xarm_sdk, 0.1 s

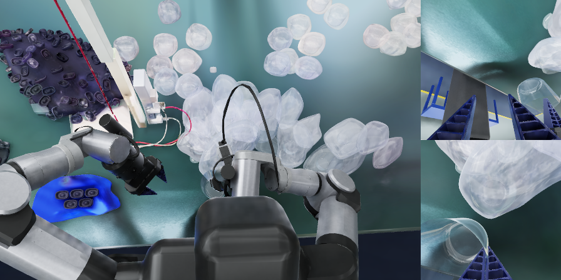R 285 -33 151, 22 15 -96, 25 -96 -9, 3. L 265 180 205, -17 -33 -93, 75 -66 10, 45. Camera 64 27 1197, 33 -1 -94, -4 -100 0
right.set_servo_cartesian([285.0, -33.2, 151.2, -174.7, -14.5, 13.5])
right.set_gripper_position(28)
left.set_servo_cartesian([264.6, 179.8, 205.2, 173.8, 20.9, 46.3])
left.set_gripper_position(372)

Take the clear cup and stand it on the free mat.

right.set_servo_cartesian([288.4, 16.0, 150.3, -175.1, -14.6, 13.8])
right.set_gripper_position(0)
left.set_servo_cartesian([261.1, 141.4, 198.8, 174.1, 30.6, 50.8])
left.set_gripper_position(361)
